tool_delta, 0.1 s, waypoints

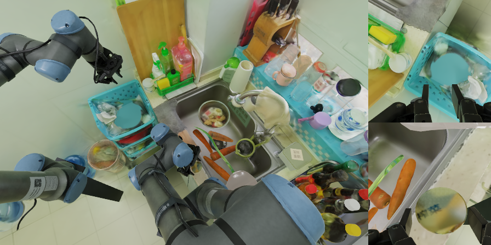R 55 909 214, 49 84 -24, -44 0 -90, 70. L -292 641 537, 13 98 17, -53 21 -82, 30. Camera 945, 0 89 45, 100 0 0

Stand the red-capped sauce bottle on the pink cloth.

R507500484500500500499 L500500500500500500501
